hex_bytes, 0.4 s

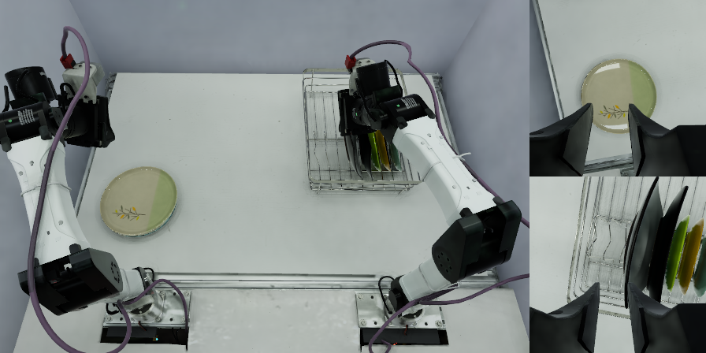R 199 721 547, -15 74 65, 98 3 18, 28. L -355 654 476, 14 72 68, 98 0 -19, 36. Camera 962, 0 87 49, 100 0 0

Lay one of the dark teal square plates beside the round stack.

7FD8028027FF8077FAAF3800800800800800800971
